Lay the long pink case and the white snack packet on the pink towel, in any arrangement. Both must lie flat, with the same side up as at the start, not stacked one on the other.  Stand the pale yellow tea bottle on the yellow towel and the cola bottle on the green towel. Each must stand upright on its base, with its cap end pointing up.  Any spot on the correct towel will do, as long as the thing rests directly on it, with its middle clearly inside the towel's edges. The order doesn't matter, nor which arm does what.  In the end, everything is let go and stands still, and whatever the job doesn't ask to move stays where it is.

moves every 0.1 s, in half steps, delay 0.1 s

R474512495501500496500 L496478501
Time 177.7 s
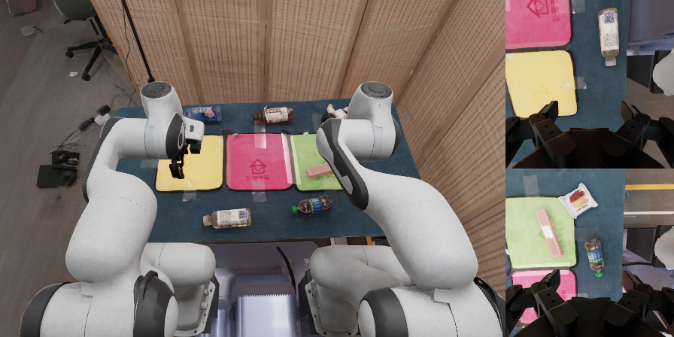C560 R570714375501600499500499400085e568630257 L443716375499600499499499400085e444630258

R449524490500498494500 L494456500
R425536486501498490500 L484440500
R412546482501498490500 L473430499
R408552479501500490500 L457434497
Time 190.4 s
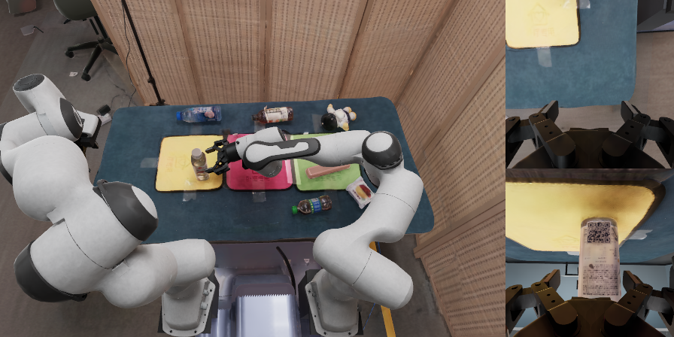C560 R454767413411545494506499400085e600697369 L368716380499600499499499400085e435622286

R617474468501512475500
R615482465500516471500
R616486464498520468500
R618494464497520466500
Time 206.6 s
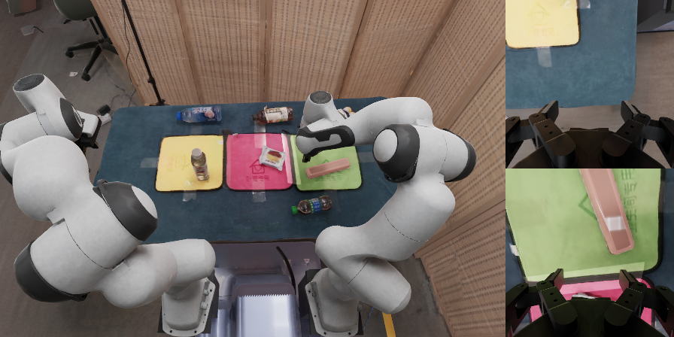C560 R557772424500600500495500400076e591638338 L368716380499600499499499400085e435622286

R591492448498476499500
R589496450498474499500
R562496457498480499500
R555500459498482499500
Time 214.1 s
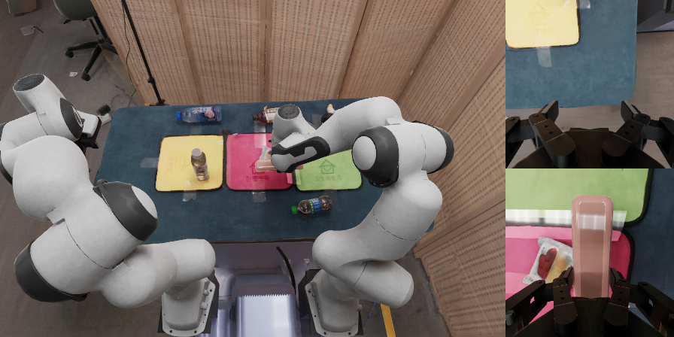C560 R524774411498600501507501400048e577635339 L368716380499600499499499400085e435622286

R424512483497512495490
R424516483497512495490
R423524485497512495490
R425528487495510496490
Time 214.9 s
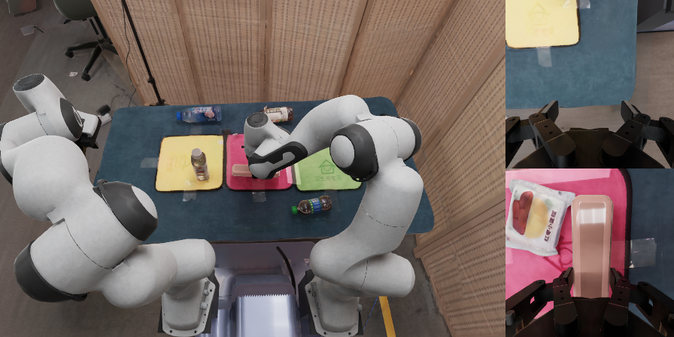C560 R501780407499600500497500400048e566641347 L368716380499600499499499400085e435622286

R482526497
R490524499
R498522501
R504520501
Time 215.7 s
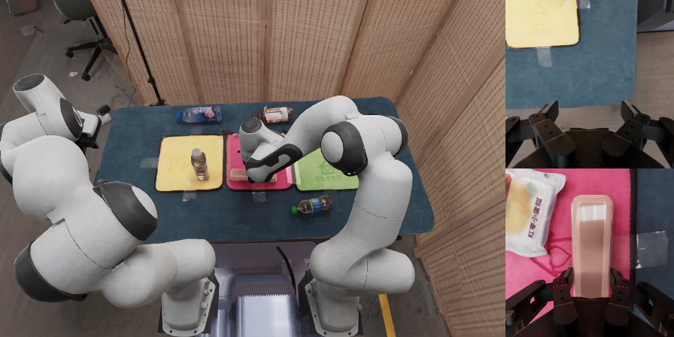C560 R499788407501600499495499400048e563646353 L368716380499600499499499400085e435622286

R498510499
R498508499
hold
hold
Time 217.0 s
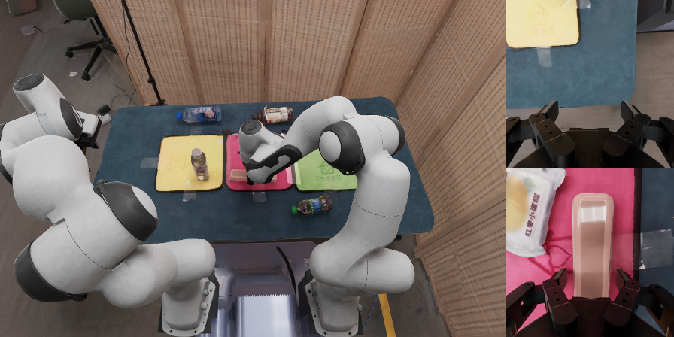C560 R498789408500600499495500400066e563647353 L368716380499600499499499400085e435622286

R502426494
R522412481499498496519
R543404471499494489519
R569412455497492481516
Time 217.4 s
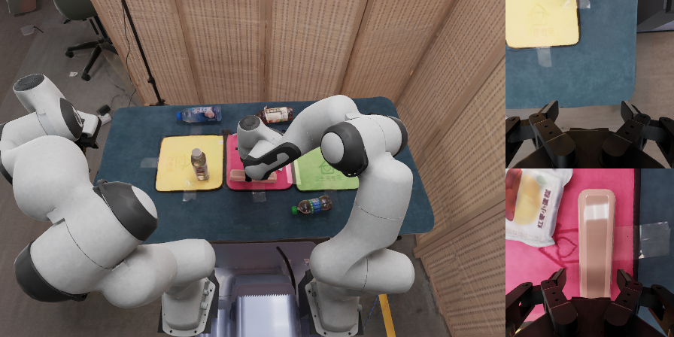C560 R496782409500600501494501400078e563644349 L368716380499600499499499400085e435622286

R587424439497488474507
R596438429495488472500
R600448424496488470500
R602454422496488470500
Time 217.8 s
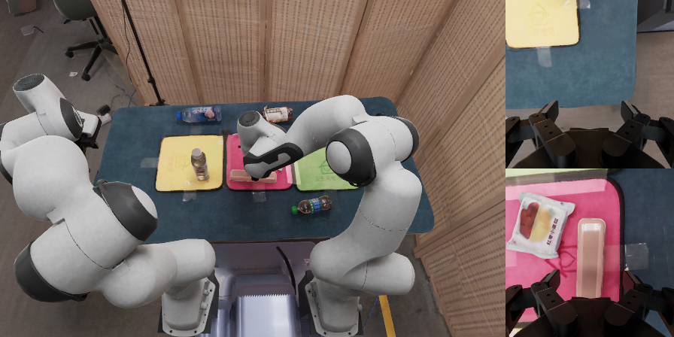C560 R504774405509600501498501400085e563637342 L368716380499600499499499400085e435622286

R604458423498486470500
R604462423498486470500
R606464424498488468500
R608466424498488468500
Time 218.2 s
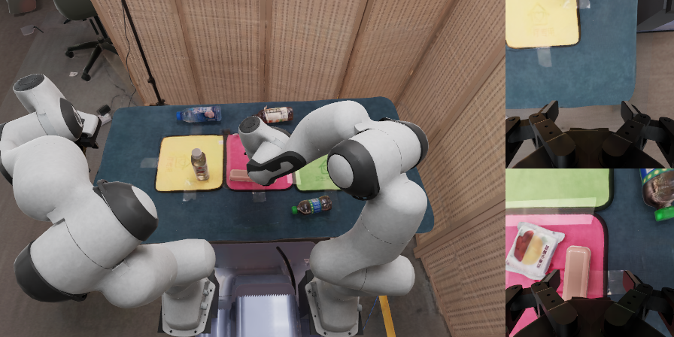C560 R517771397523597501504500400085e562631331 L368716380499600499499499400085e435622286

R608468426501486467500
R609470428501486467500
R610474431503486468500
R610476431503484466500
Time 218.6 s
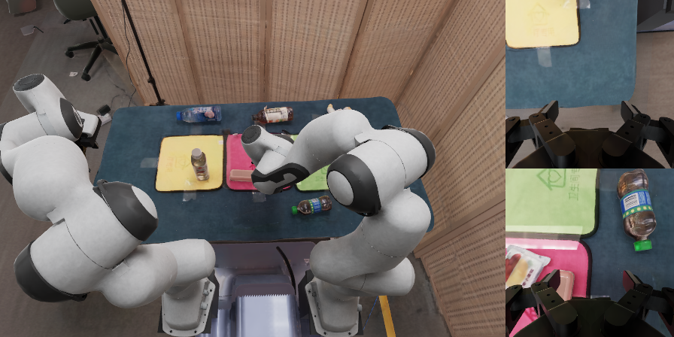C560 R528769389535594503509500400085e560627322 L368716380499600499499499400085e435622286

R610478433503484466500
R610482433503486466500
R607486434505486466500
R585486449505490474500
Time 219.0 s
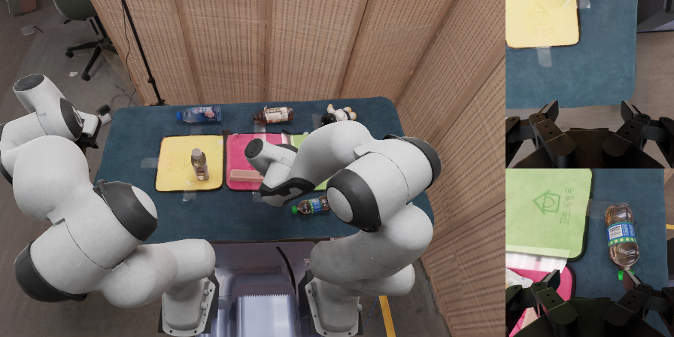C560 R539768383546589506515499401085e559625315 L368716380499600499499499400085e435622286

R580490452505492474500
R572492456506494477500
R570494457506494477500
R558494462503496480500
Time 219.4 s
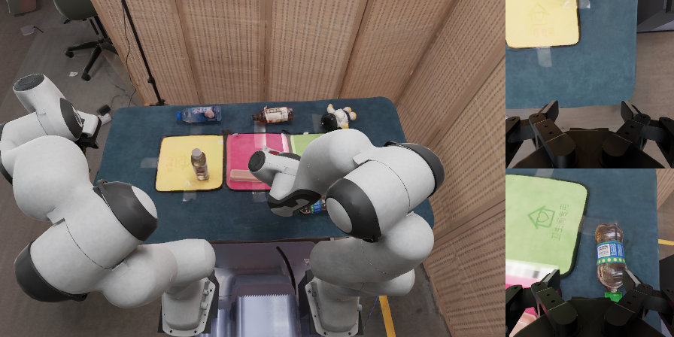C560 R548769377554584511520500402085e558624311 L368716380499600499499499400085e435622286

R553496467502496484500
R547500473504498487500
R544502477504498487500
R542504476501498488500
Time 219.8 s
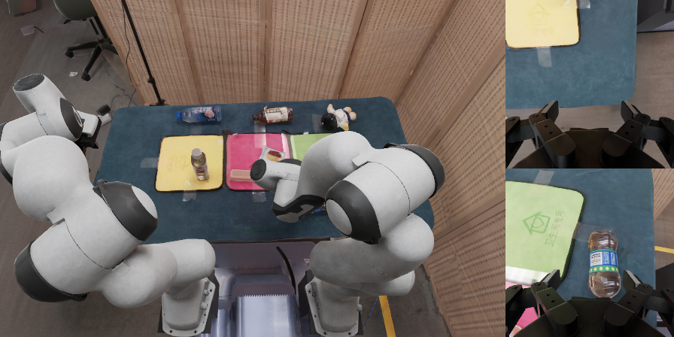C560 R551770375557581512521500402085e558624310 L368716380499600499499499400085e435622286

R539506478501500490500
R537508477499500489500
R537510477499500489500
R535510479498502491500
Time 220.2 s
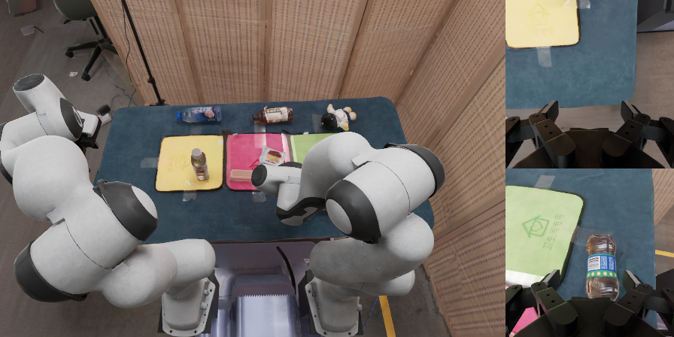C560 R553771374559580515523501403085e558624311 L368716380499600499499499400085e435622286

R531508479498502493500
R528504483498502493500
R527500485498502493500
R525498486498502493500
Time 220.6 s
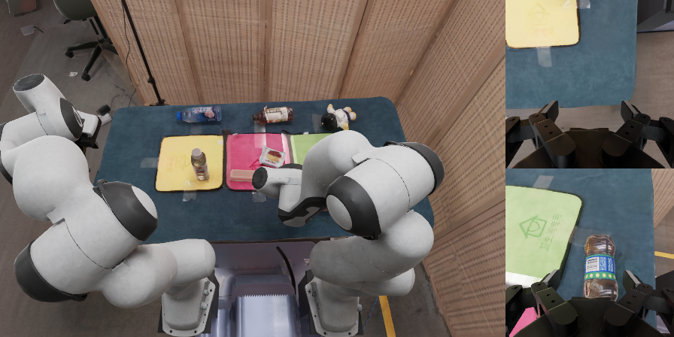C560 R554772373559579515523501403085e558624312 L368716380499600499499499400085e435622286

R525498486498502493500
R522498487
R515498492
R507496496
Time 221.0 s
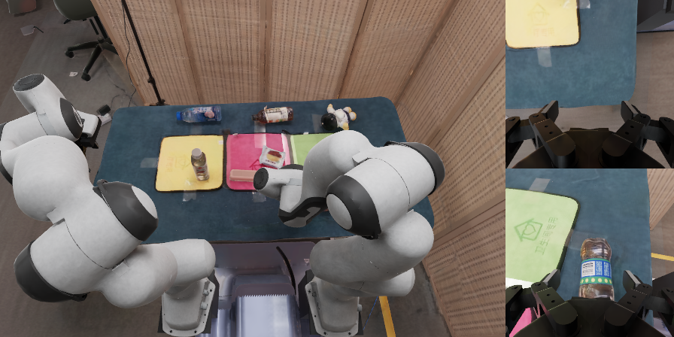C560 R557773372561578513522500402085e558624312 L368716380499600499499499400085e435622286

R502496499
R499494502
R499494502
R501496502
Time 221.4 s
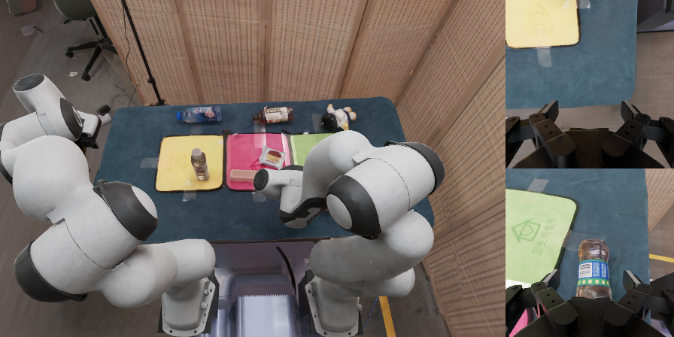C560 R557773371562578513522499402085e558624312 L368716380499600499499499400085e435622286

R501496502
hold
hold
hold
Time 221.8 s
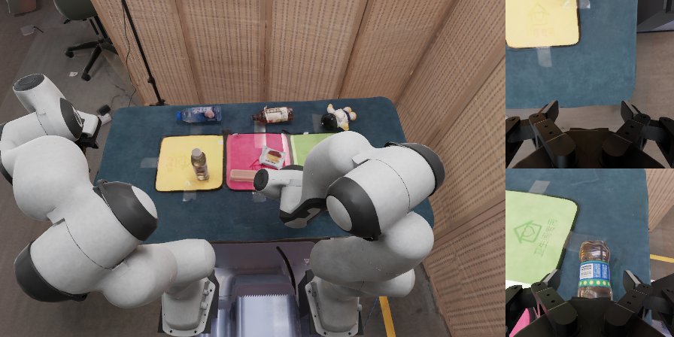C560 R558772371562577514522500402085e558624312 L368716380499600499499499400085e435622286

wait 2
R502526499
R507552498500498500500
R507570498
R506586493495502503500
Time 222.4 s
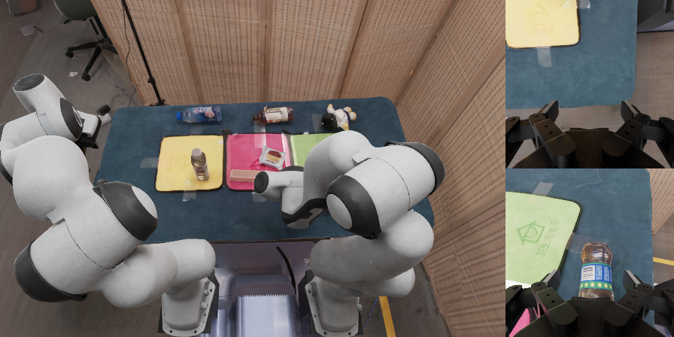C560 R559774372563576518526502403085e559625315 L368716380499600499499499400085e435622286

R500582494495504505500
R494574498495506505500
R491558504497506503500
R490546506497506503500
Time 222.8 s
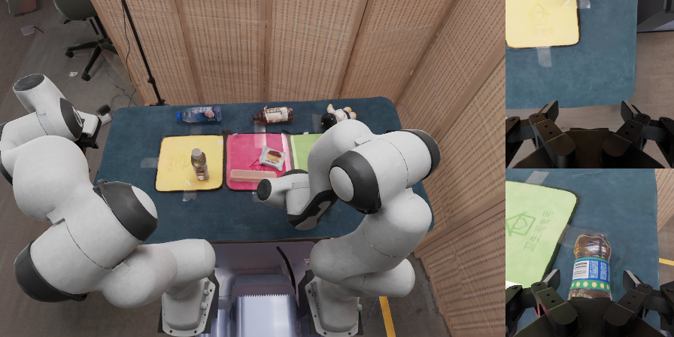C560 R560782370562577517526500403085e562628325 L368716380499600499499499400085e435622286

R490534506499504502460
R493526504499504502460
R493520504500504500460
R495518503500504500460
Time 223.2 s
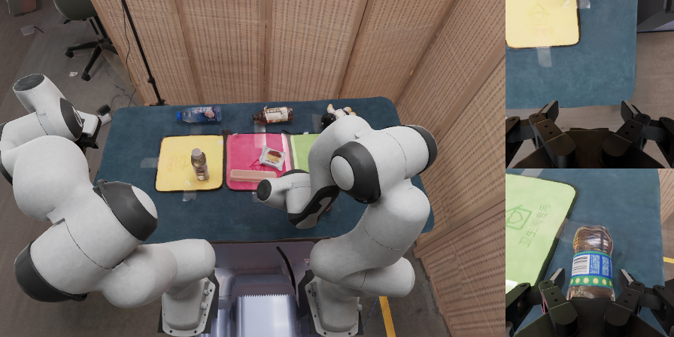C560 R560785370561577516526499403064e564630331 L368716380499600499499499400085e435622286

R495516505500504500460
R493516502500504500460
R494506500499504502460
R493494496499502502460
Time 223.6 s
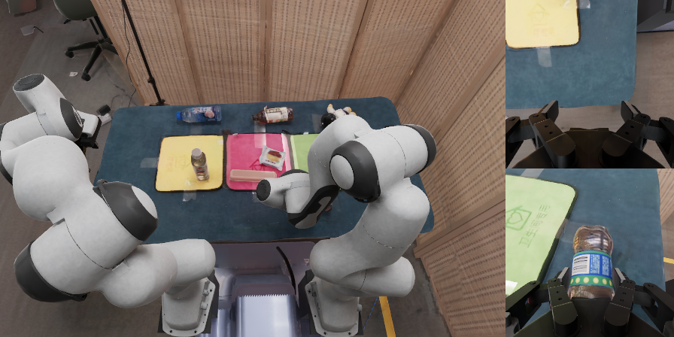C560 R560785371562577516525499403058e564630331 L368716380499600499499499400085e435622286

R495468505496502513490
R496442515493502525490
R503426536491502539490
R518412557494500546490
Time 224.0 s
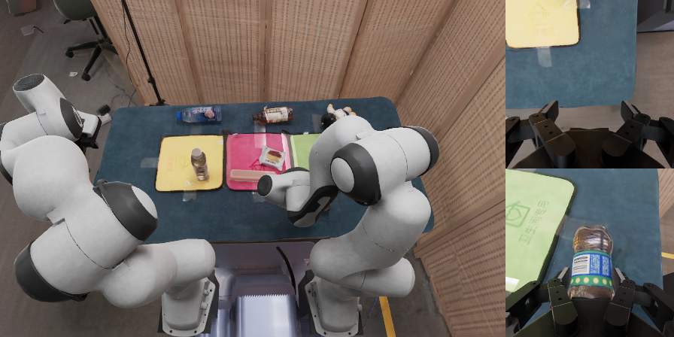C560 R558784371557582511523497403057e564629327 L368716380499600499499499400085e435622286

R534410572495498546490
R541418578497498547490
R538430581497498547490
R531442583497496549490
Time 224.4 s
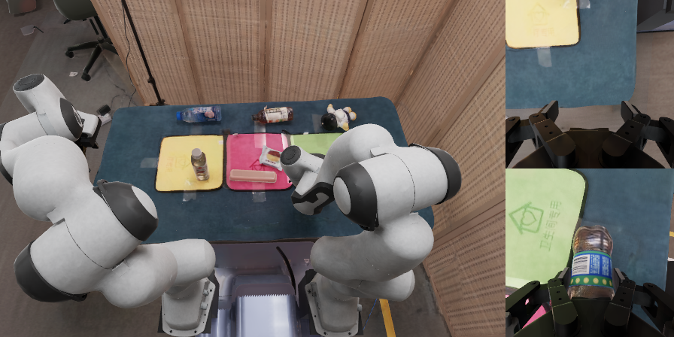C560 R561773382532595504522496402057e564624313 L368716380499600499499499400085e435622286

R526452586494496550490
R522456593494496550490
R518460600496496553490
R513466603494496552490
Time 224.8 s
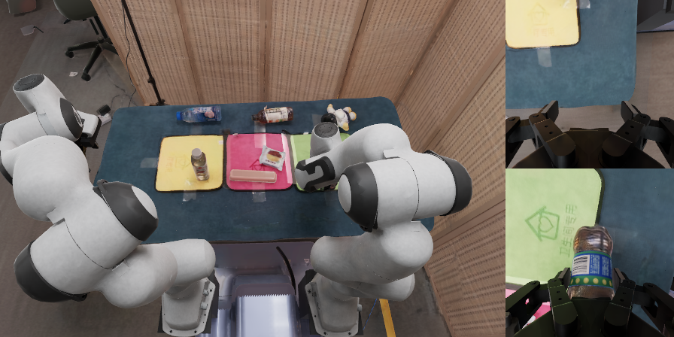C560 R566768392511599500521497402057e566623311 L368716380499600499499499400085e435622286

R511474605491496554490
R510478607489496553490
R513482611489496555490
R518484615491498556490
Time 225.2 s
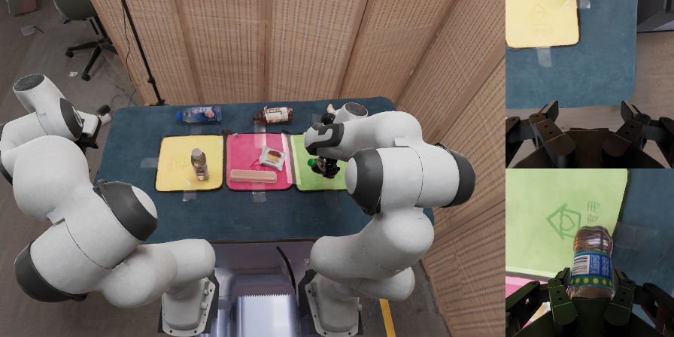C560 R568764404486599494522498403057e571625319 L368716380499600499499499400085e435622286

R519486617490500558490
R521488618492500558490
R519490619492500560490
R518490621494500560490
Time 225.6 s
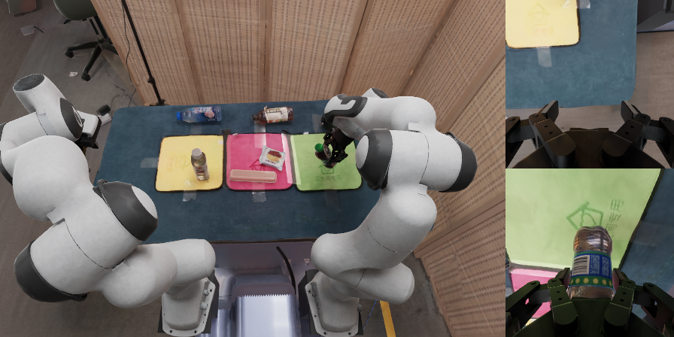C560 R572763417462592488523496403057e580632331 L368716380499600499499499400085e435622286

R518492623494500560490
R517492625494500560490
R516500623494500559490
R516506616495500555490
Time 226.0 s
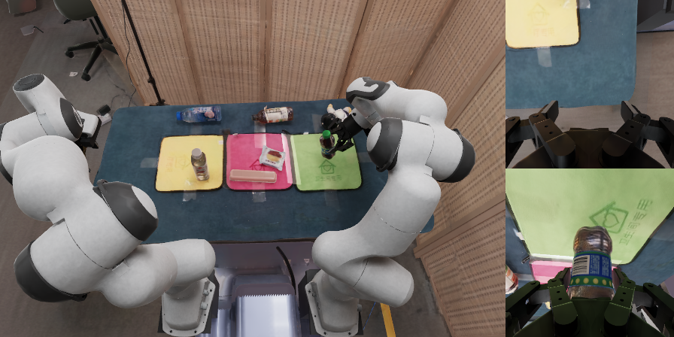C560 R575763430440578482523495403057e591644345 L368716380499600499499499400085e435622286

R509506596500502544490
R504512569504502532490
R497514549506500522490
R491500533506500516490
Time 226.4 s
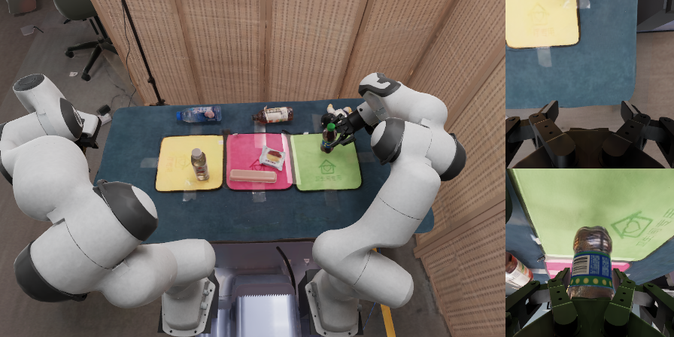C560 R578768440428567480523495403057e599658355 L368716380499600499499499400085e435622286

R489496526507500512490
R490494522508500510490
R490488520508500510490
R493490519508500508490
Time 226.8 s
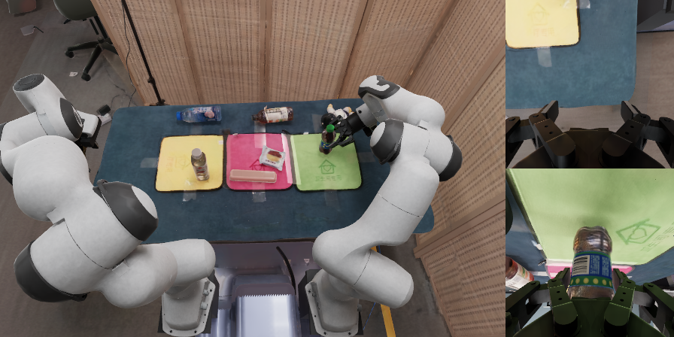C560 R578772441427565479523496403057e601663357 L368716380499600499499499400085e435622286

R493494519508502508490
R493492519508502508490
R493494519508502508490
R494496521509502507490
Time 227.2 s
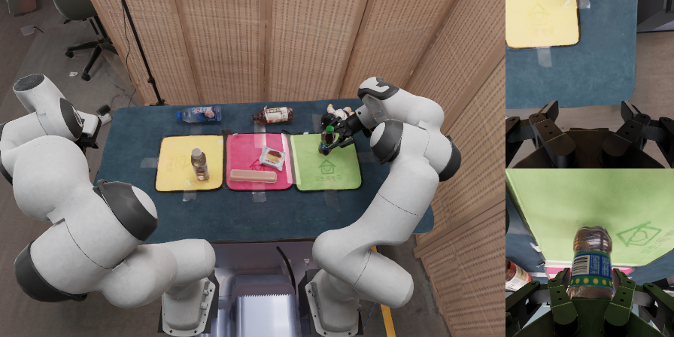C560 R577774441427565479524495403057e601664358 L368716380499600499499499400085e435622286

R494496521509502507490
R494498521509502507490
R494498521509502507490
R494498521509502507490
R494498521509502507490
R494498521509502507490
R494498521507502506490
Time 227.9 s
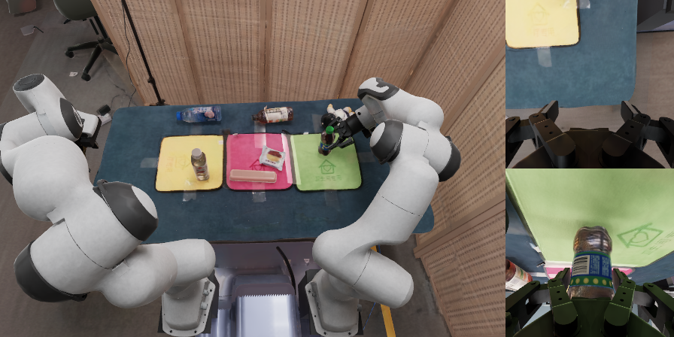C560 R577774441426564479524497403057e601665358 L368716380499600499499499400085e435622286

R496498515505502504490
R496498513
R497498510
R498498506
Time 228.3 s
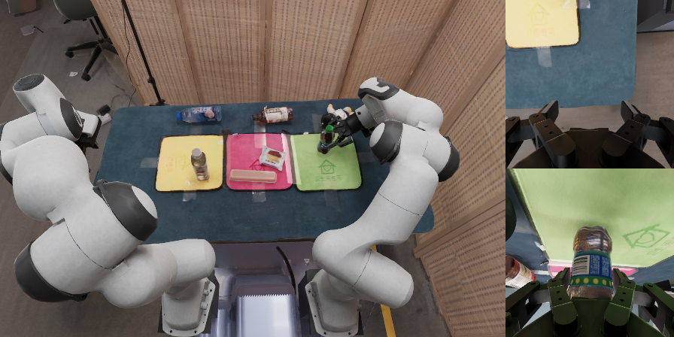C560 R577774443425563481524499403057e602666358 L368716380499600499499499400085e435622286

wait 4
R502496499
R501496498
R501496498
R501496498
R501496498
R501496496
R501496496
R501496496
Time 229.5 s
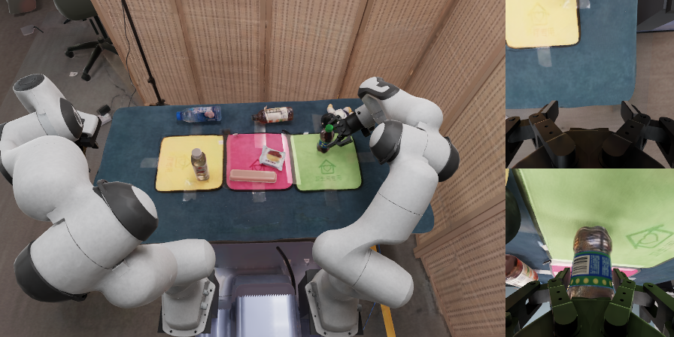C560 R577774444425563482523500403057e602666359 L368716380499600499499499400085e435622286

R501496496
R499496498
R499496498
R499496498
R499498498
R499498496
R499498496
R501500498
R500502500
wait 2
R502502501498500499528
R502502501498500499528
R502502501498500499528
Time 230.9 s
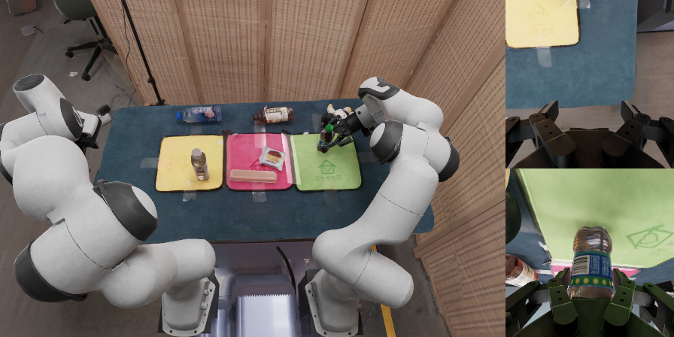C560 R577774444425563482523500403061e602666359 L368716380499600499499499400085e435622286

R502502501498500499521
R514492502498500499512
R528482506
R549464509
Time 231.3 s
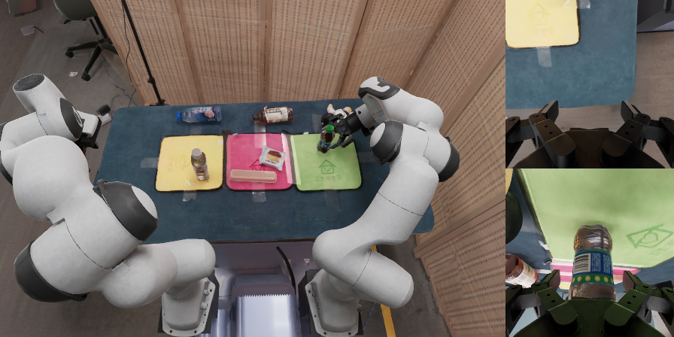C560 R577773444425563482523500403085e602666358 L368716380499600499499499400085e435622286

R567452512
R572446511
R568446510
R552444506
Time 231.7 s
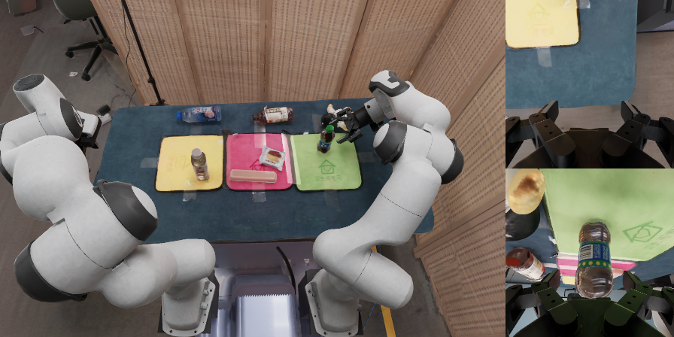C560 R584765446423562483522501402085e604665357 L368716380499600499499499400085e435622286

R539442502497496495500
R523462498497496495500
R514484495495496495500
R508502492495496495500
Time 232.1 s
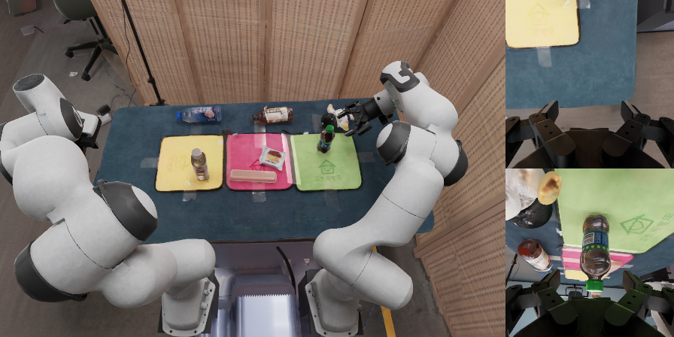C560 R589755448423562484522502402085e605664356 L368716380499600499499499400085e435622286

R507512491495496495500
R508516492495496495500
R508516492495496495500
R505514495
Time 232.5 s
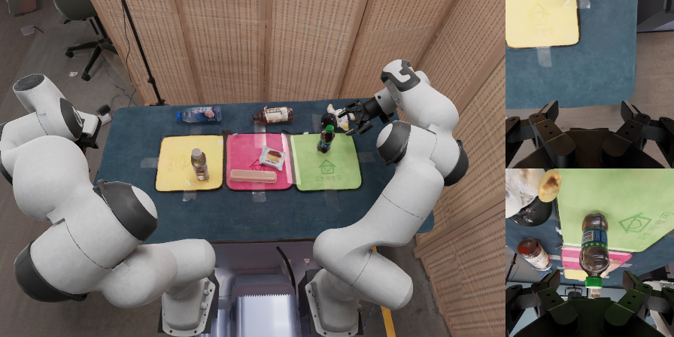C560 R590755448423562483522501402085e605664356 L368716380499600499499499400085e435622286

R504512499
R501510502
R501506504
R501504504
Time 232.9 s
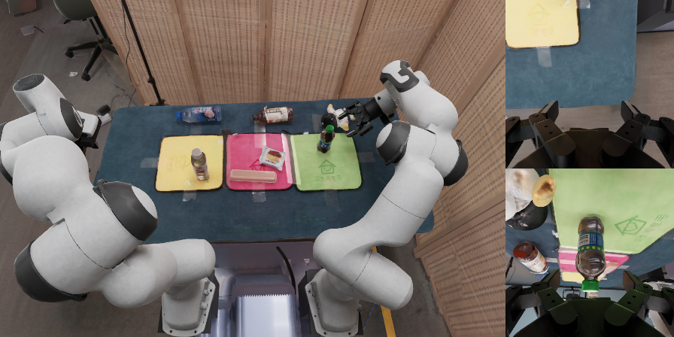C560 R590757447424563481523499403085e605664356 L368716380499600499499499400085e435622286

R501500504
hold
hold
hold
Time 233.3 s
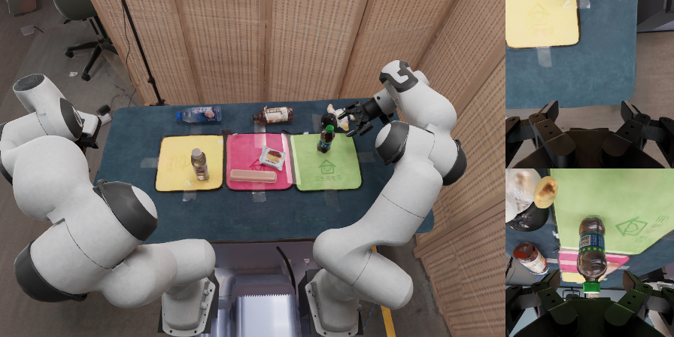C560 R590757447425563481523499403085e605665356 L368716380499600499499499400085e435622286

hold
hold
hold
hold
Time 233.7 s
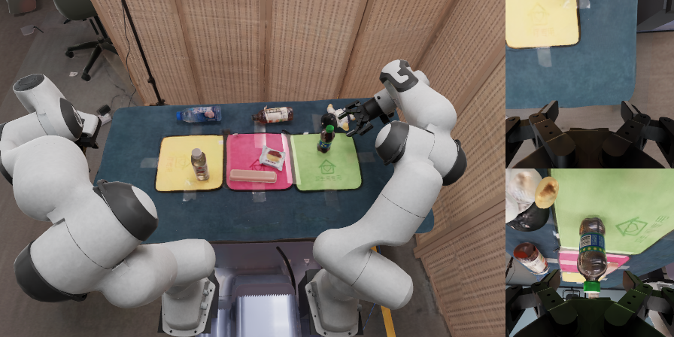C560 R591757447425563481523499403085e605665356 L368716380499600499499499400085e435622286

hold
hold
hold
hold
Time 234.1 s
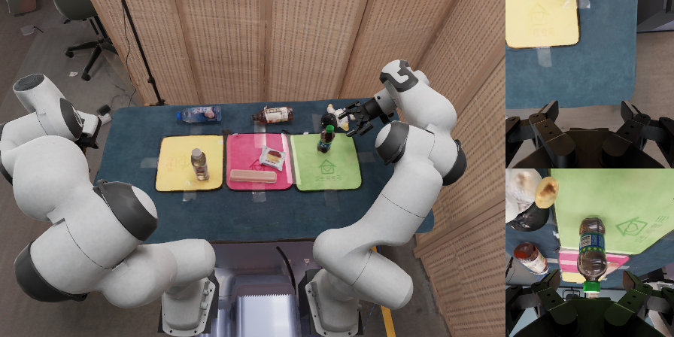C560 R591757447425563481523499403085e605665356 L368716380499600499499499400085e435622286

hold
hold
hold
hold
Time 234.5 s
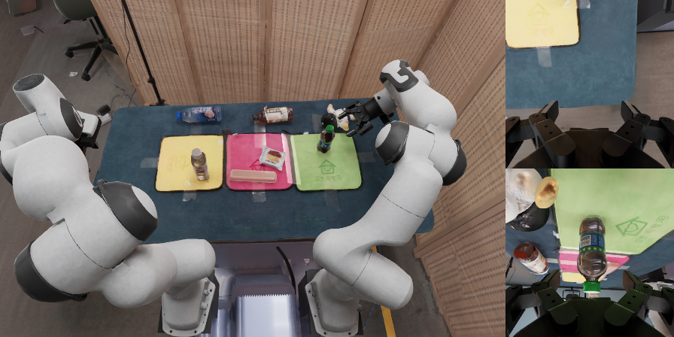C560 R591757447425563481523499403085e605665356 L368716380499600499499499400085e435622286

done
